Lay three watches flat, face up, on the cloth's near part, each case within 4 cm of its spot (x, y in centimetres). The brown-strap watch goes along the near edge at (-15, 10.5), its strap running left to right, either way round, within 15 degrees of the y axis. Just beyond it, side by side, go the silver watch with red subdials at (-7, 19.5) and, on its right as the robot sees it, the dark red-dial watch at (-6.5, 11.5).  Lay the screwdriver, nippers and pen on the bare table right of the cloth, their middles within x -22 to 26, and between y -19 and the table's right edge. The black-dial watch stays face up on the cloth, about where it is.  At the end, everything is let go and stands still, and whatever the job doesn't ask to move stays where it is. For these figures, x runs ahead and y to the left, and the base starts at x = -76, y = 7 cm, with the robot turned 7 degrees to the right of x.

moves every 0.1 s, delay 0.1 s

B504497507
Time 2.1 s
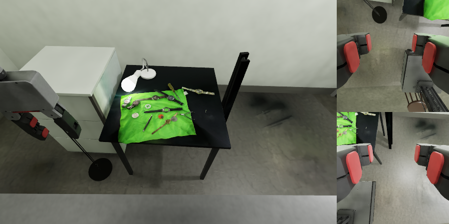C550 R627584296500582558600500500106e673534201 L395635332501600504600499500106e357572298 E500550

R502503499 L502498502 B507494512
R502503499 L502498502 B511491516
R501502499 L501499501 B514489519
R501502499 B515488521
R501502499 B515488522
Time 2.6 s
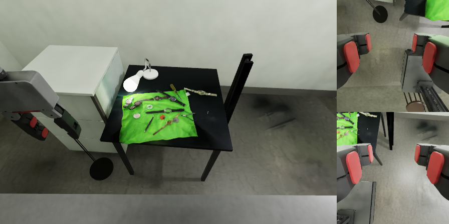C550 R625585300499582558600500501106e672534205 L393635334501600504600499501106e355572300 E500550

B515488522
B514488522
B514488523
B514487523
B515487523
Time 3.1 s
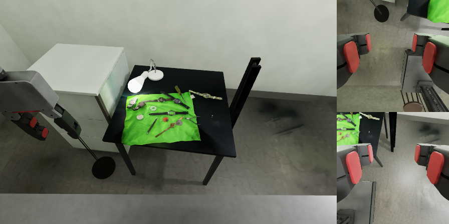C550 R628578301499582558600500502106e675527206 L395628332501600504600499502106e358565298 E500550

B515487523
B515487522
B515488522
B515488522
B515488522
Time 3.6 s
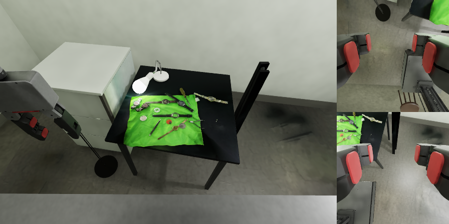C550 R623584302499582558600500502106e671533207 L391634333501600504600499502106e353571299 E500550

B515487523
B514487523
B514487523
B514487523
B515488522
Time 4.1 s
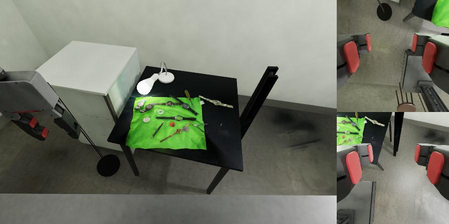C550 R624583302499582558600500502106e671532206 L392633335501600504600499501106e354570301 E500550

B515488522
B515488522
B514487522
B514487523
B514487523
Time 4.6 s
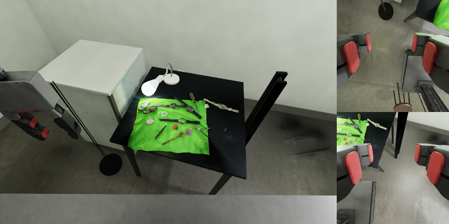C550 R625582303500582558600500500106e670532206 L393632339501600504600499500106e355570306 E500550

B514487523
B515487523
B515488523
B515488522
B514488522
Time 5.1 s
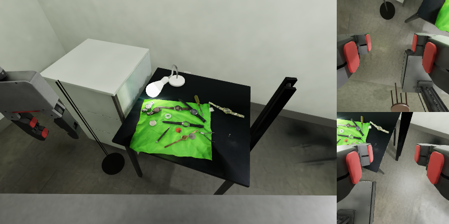C550 R627583301500582558600500501106e673532205 L395633334501600504600499501106e357570301 E500550

B514487522
B514487522
B514487523
B515487523
B514487523
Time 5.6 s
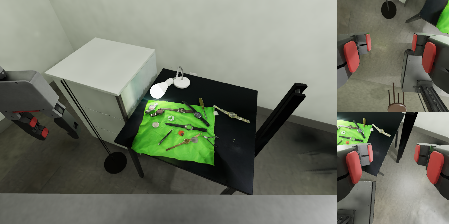C550 R624584300500582558600500501106e670533204 L392634333501600504600499501106e354572300 E500550

B514487522
B514487522
B514488522
B515488523
B515488523
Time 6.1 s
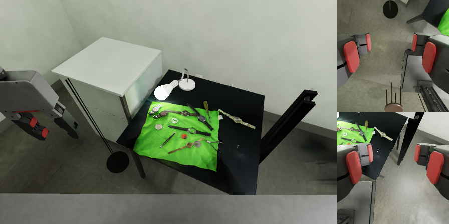C551 R624584299499582558600500502106e671534203 L392634331501600504600499501106e354572297 E500550

B515487523
B514487523
B514487522
B514487522
B514487522
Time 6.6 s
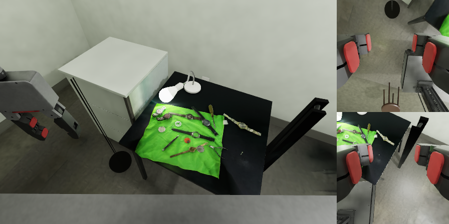C551 R624582299499582558600500502106e671532204 L392633332501600504600499501106e354570298 E500550

B514487522
B514487523
B514487523
B514488523
B514488523
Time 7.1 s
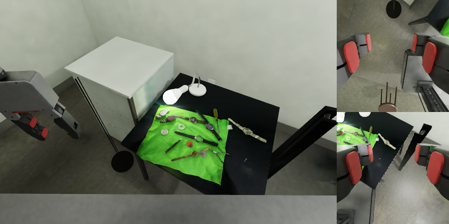C550 R624584302499582558600500502106e672534206 L392634334501600504600499502106e355572299 E500550

B514488522
B514487522
B514487522
B514487523
B514487523
